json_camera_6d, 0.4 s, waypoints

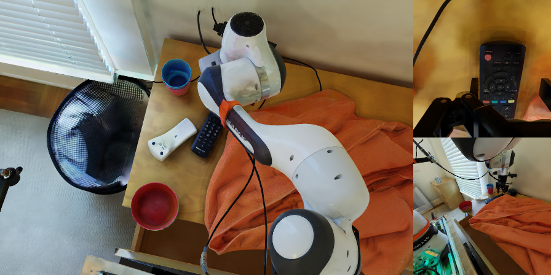R 64 -105 1356, -5 36 93, 88 45 -12, 70. Camera 1338, 0 -23 -97
{"arm": {"position": [0.064, -0.105, 1.356], "rotation": [0.464, -0.819, 0.339, 0.885, 0.449, -0.125], "gripper": 0.070}}

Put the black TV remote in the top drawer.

{"arm": {"position": [0.058, -0.104, 1.382], "rotation": [0.473, -0.814, 0.336, 0.878, 0.466, -0.109], "gripper": 0.071}}
